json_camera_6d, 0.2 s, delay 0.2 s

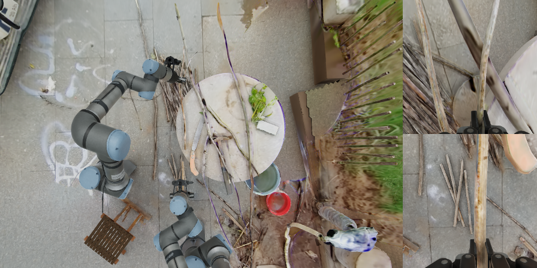R -104 335 1403, 0 5 100, 100 -2 0, 12. L -107 -310 1477, 47 7 88, 85 22 -48, 8. Camera 1507, 0 -6 -100
{"right": {"position": [-0.104, 0.335, 1.403], "rotation": [-0.024, -0.998, 0.053, 1.000, -0.024, 0.001], "gripper": 0.012}, "left": {"position": [-0.107, -0.310, 1.477], "rotation": [0.221, -0.974, -0.045, 0.852, 0.216, -0.477], "gripper": 0.008}}

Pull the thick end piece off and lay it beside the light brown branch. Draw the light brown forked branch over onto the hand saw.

{"right": {"position": [-0.104, 0.333, 1.354], "rotation": [-0.063, -0.997, 0.052, 0.998, -0.063, 0.004], "gripper": 0.000}, "left": {"position": [-0.072, -0.238, 1.431], "rotation": [0.200, -0.977, 0.069, 0.968, 0.208, 0.143], "gripper": 0.000}}
